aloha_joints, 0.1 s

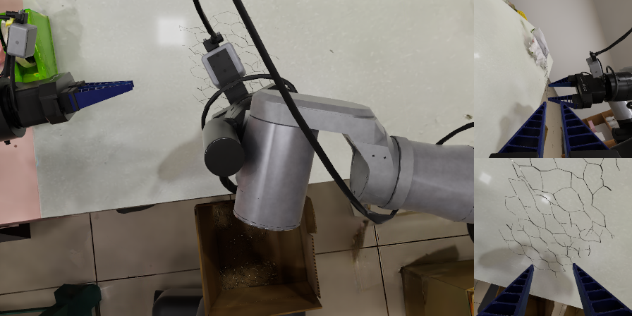R joints -95 -47 67 -106 -74 84 -36, 431 -43 147, 40 10 -91, 47 -88 11, 56. L joints -33 41 -1 -68 128 79 111, 454 132 186, 25 -97 1, -41 -10 91, 22. Camera 287 -11 849, 9 -2 -100, 0 -100 2
[-0.568, 0.714, -0.023, -1.186, 2.228, 1.376, 1.945, 0.21, -1.659, -0.823, 1.170, -1.857, -1.290, 1.472, -0.636, 0.55]

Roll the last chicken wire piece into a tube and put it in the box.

[-0.578, 0.686, -0.043, -1.190, 2.207, 1.346, 1.952, 0.21, -1.658, -0.832, 1.165, -1.870, -1.289, 1.462, -0.637, 0.15]
